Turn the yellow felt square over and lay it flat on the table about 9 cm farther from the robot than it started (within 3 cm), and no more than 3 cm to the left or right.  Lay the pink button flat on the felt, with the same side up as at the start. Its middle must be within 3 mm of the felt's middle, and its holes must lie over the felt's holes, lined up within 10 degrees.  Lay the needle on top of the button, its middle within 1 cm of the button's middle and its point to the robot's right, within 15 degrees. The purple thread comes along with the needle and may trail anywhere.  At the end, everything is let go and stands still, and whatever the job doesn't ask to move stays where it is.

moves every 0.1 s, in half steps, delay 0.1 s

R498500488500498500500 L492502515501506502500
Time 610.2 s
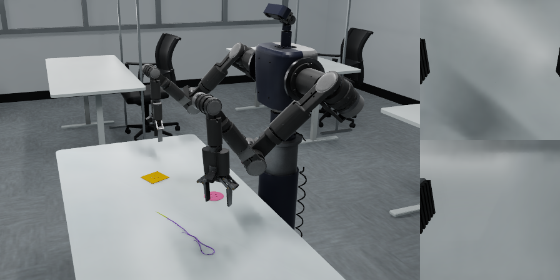C521 R438701782502600502468499595075e480667823 L509686586506600501414505550074e542663621

R498502473499494498500 L485504528500508503500
R495502450496490498500 L468506561499518506500
R494504430495486497500 L454510588499528508500
R494504414493484495500 L443512610499536511500
R493504407493482495500e482482450 L438514622500538513500e515520537
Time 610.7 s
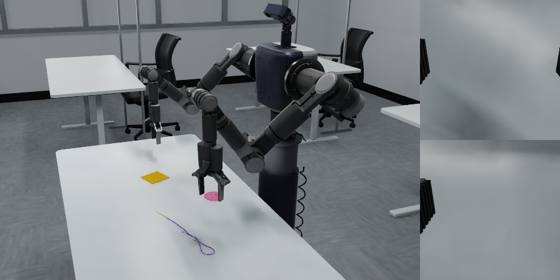C521 R435701773502600500462500592075e478666817 L501687600501600499424501565074e542664628

R493504404492482496500e482478447 L438514625502540512500e516522513
R492504406495482497500 L442514618499542511500
R493504404495482497500 L441516617497542513500
R493502401492480496500 L441518617499546514500e506508501
R495502403493480495500 L443520613499550514500e505506491
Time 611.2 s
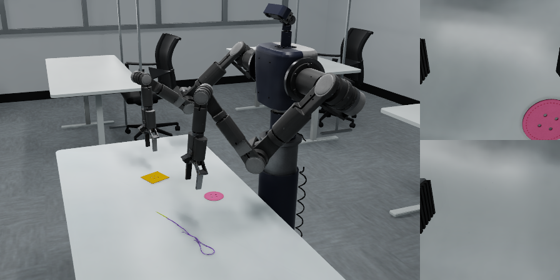C521 R432703750504600496448506585075e475661803 L484690633488599502455493589074e544667634

R495502403493482495500 L445520609499554514500
R495502403495482497500 L445522609500556516500
R494502406495482497500 L443522610498554517500e492494475
R502504412495484497500 L443522610498554517500e483486464
R510504421495488497500 L444522599497556515500
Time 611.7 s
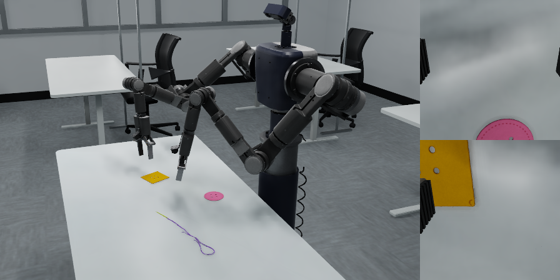C521 R429704727507599492436511576075e473654788 L469696664477597512507490599074e544667633

R520508439497492497500 L441520601498554517500
R525512455497494497500 L439518605498554517500e468462480
R523510471 L442518606500554516500e461452478
R517506480 L441518591498552517500
R511504488 L453522575499538514500
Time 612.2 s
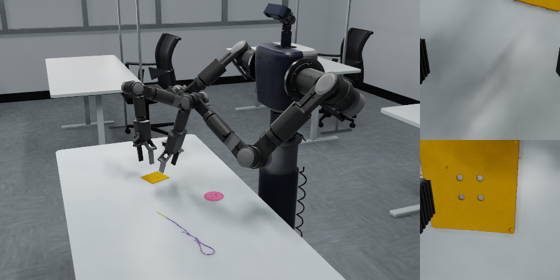C521 R431705716508599490432513572075e474651780 L454701693472592526558495581074e537659629

R509502492 L466526562499528508500
R507502496 L483524533498516504500e485478494
R505500496 L493520511500504503500e490486482
R505500496 L495512494
R506500495 L496506493
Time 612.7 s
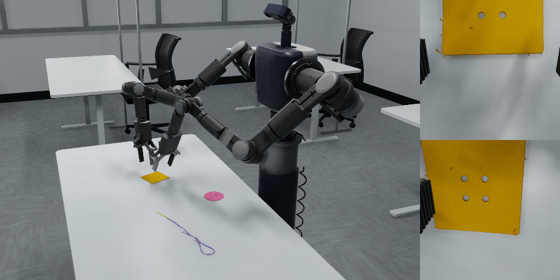C521 R432706715509599490432513572075e474651780 L448706704471591530573501568074e533654630

R505502496
hold
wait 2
R505516506501500502494 L497514503502498499494
R506530513503500503494 L495530507502498499494
R513550518503500503488 L496550511499498498488
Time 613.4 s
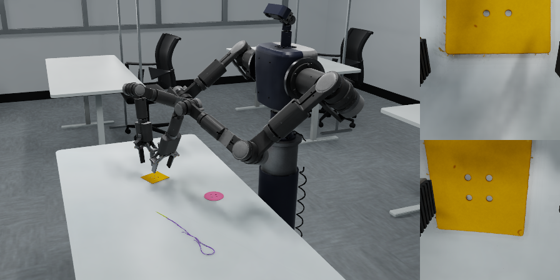C521 R433708715508599490432513572072e475653780 L447708704471591530572500569071e533654630

R515564521504500502488 L497564513499498498490
R513554515504500502488 L501550510502500499493
R508538506501500502494 L503532503
R509520498 L502518499
R510512494 L500510497
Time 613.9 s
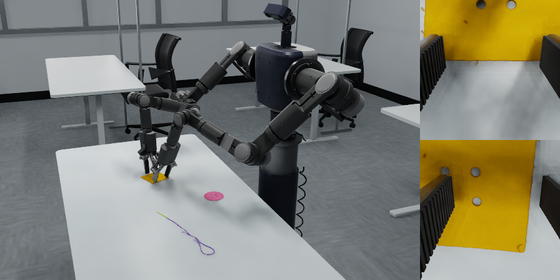C521 R436719718506599492431510572054e479660784 L446719706471591531572499569059e535657632

R513504487499500498500 L500504497
R517498483
R517494483488500489500
R513488487479500478500
R505486496475502474500
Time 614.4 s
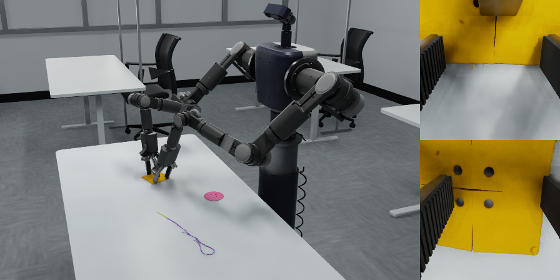C521 R439719715511598487432517571055e480661783 L447720706471591531572499569059e535658632

R503482497474502475500
R502486499478502480500
R500490500484502484500
R491490508487502487500
R482490515487500487500
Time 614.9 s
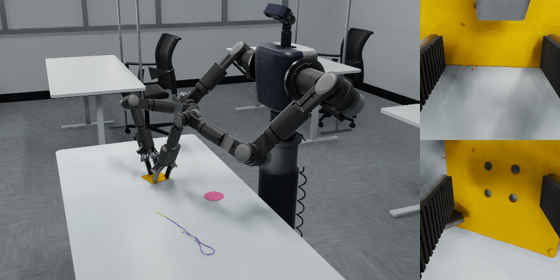C521 R440715713530590468438543565055e478660787 L447719706471591531572499569059e535658632

R478492521487500487500
R477492519487502487500
R486496512492502491500
R494500505
hold
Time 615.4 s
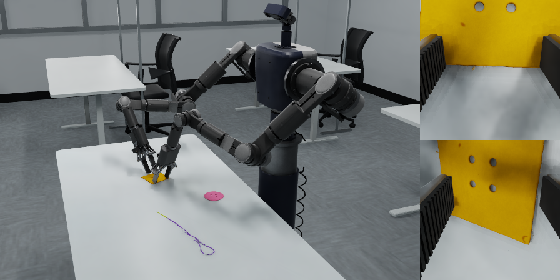C521 R437714718538583460443555561055e474657789 L447719706471591531572499569059e535658632

hold
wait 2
R504504502509502511500
R505510503518502519500
R507516502532502528500
R506518501542504538500
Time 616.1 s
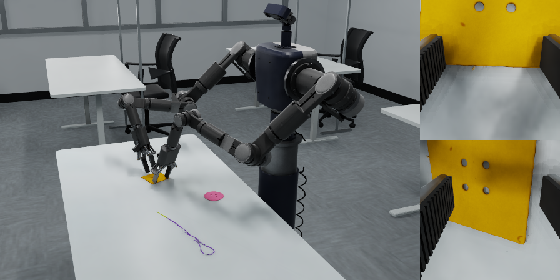C521 R436715718529590468440543567055e476659789 L447719706471591531572499569059e535658632

R506516492535500536500
R505514488530496530500
R506512492518498516500
R509510492504498505500
R503506497
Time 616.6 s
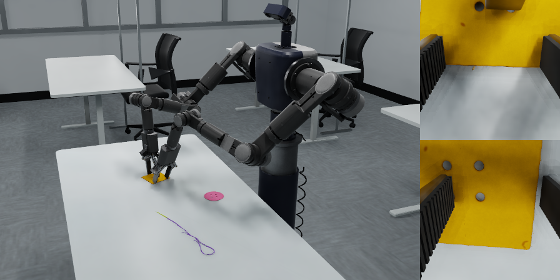C521 R438719717506599492434510574055e480661783 L447719706471591531572499569059e535658632

hold
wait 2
R497500500
R496498498
R499500496
R501502494
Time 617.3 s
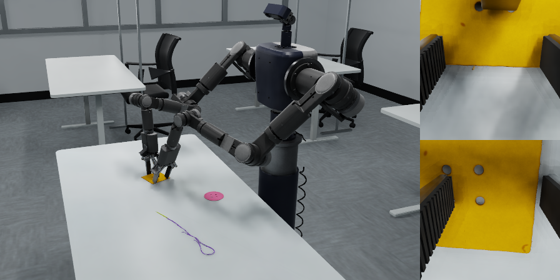C521 R438720717506599492434510575055e480661783 L447719706471591531572499569059e535658632

R508500491497500497500
R513498487495500494500
R512492490486500486500
R509488492478500480500
R505486496475502476500
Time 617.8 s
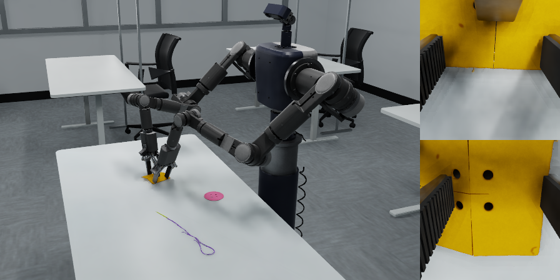C521 R439718714513598485435520573055e480661783 L447719706471591531572499569059e535658631

R502486499475502476500
R500488500480502483500
R500490500487502487500
R500494500492500494500
hold
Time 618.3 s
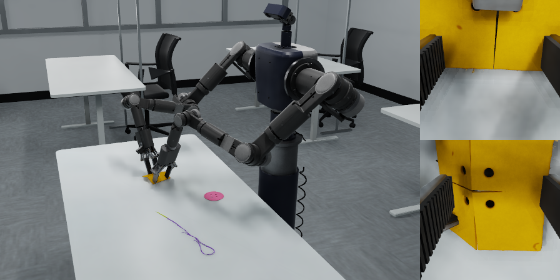C521 R440715714527591468440542568055e478661787 L447719706471591531572499569059e535658631

hold
hold
hold
hold
R492496506495500494500
R486492514488500489500
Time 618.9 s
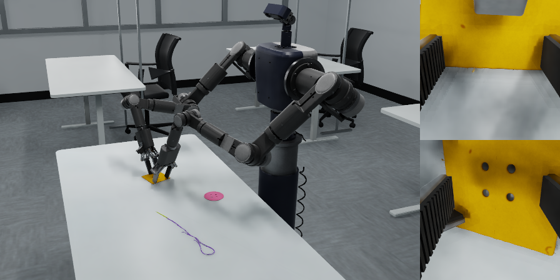C521 R440715713529590467440544567055e478661787 L447719706471591531572499569059e535658631

R480492519487502487500
R480494522487502487500
R487496513492502494500
R494498505
hold
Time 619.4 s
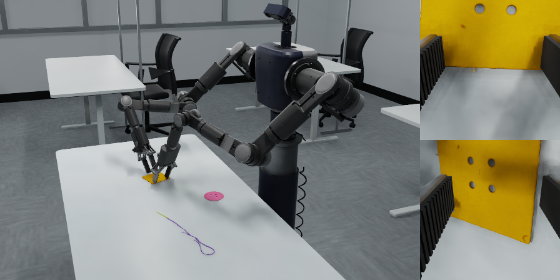C521 R437714718536584459445555563055e476659790 L447719706471591531572499569059e535658631

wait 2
R501506502509500508500 L498494501
R503512503518500516500 L498490501
R501514502530500527500 L506494495498504501500
R500516503538500533500 L515500490498510501500
R502514493535498533500 L510504494500506500500
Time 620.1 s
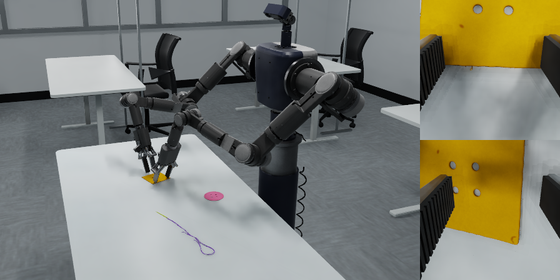C521 R436716719523594473440535572054e477660789 L448719705471591531574500568059e535658631

R501514489533496530500 L500506497
R507512489520496517500 L499506498
R509510489506498508500 L500506497
R506510495 L499504498
R505506496 L500504500
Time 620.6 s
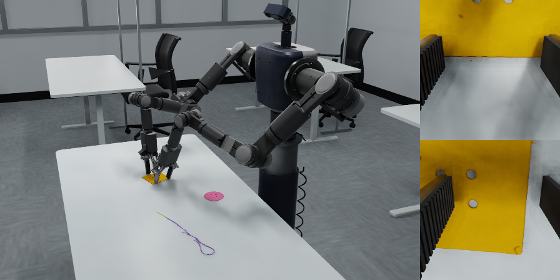C521 R437719717506600492435510575054e480660783 L448720705472591531575500567059e536658630

hold
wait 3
R503502497
R505502496
R508500491
R511500488
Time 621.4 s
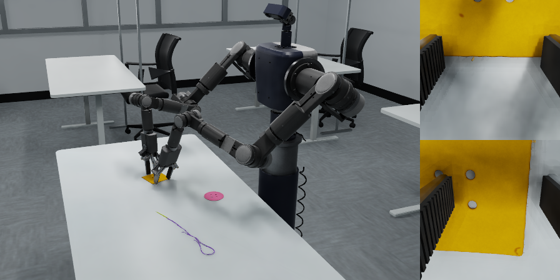C521 R437720717505600493436509576055e480661783 L448720704472591531575500567059e536658630

R516498484496500495500
R517496483495500494500
R500500500500500500500
R500500500500500500500
R505498493
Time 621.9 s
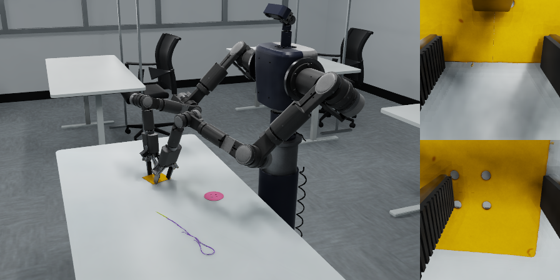C521 R439720715506599492435510575055e481661782 L448720704472591531575500567059e536658630

R505500496
hold
hold
R499498498497500497500
R500498497496502495500
R500498500492502494500
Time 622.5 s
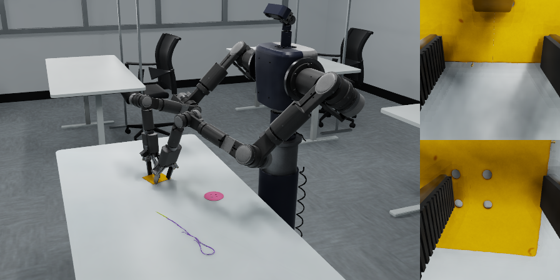C521 R439719714508599490436512576055e481661782 L448720704472591531575500567059e536658630

R502496499491500492500
R502496499491500492500
R499496498492500494500
hold
hold
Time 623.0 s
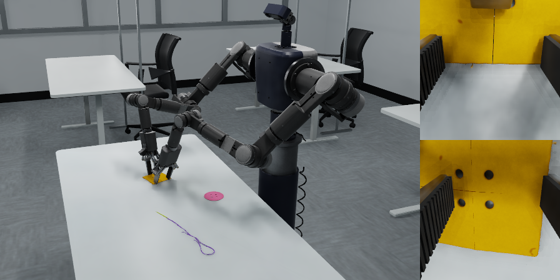C521 R439718714513598484437521575055e480661784 L448720704472591531575500567059e536658630

hold
hold
R503498497493500495500
R505496496488500489500
R503496497487500487500
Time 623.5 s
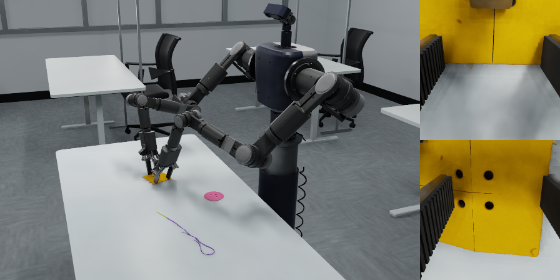C521 R439718714516597480437525574055e480661784 L448720704472591531575500567059e536658630

R502494496487500487500
R503496497489502491500
R503496497492502494500
hold
hold
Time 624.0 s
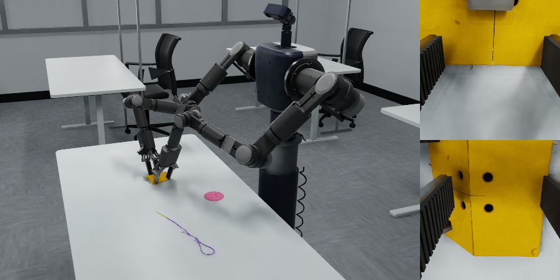C521 R440717713523593472440537571055e480662786 L448720705472591532575500567059e536658630

hold
hold
R503498497497500497500
R505494496493500495500
R502490496492500494500
R500488497493500495500
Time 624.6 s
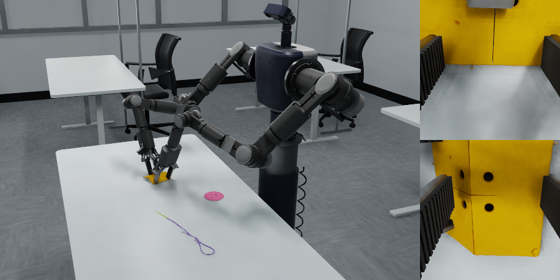C521 R440716713525592469441540570055e479662786 L448720705472591532575500567060e536658630

R494486505491500492500
R489488512487500487500
R486490517486500486500
R483492520487500487500
R489496512492502494500
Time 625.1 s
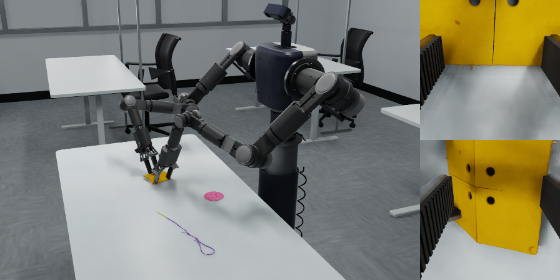C521 R439714714535585460444553564055e477661788 L448720705472591532575500566060e536658630

R494498505
hold
hold
hold
hold
